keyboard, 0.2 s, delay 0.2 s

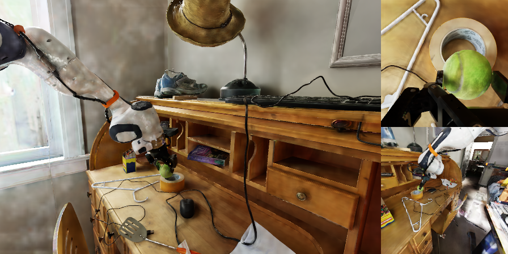R -106 347 795, 17 87 46, 94 0 -35, 59. Camera 459, 0 19 98, 100 -2 0

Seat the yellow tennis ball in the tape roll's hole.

> d4 f14 w8 x40
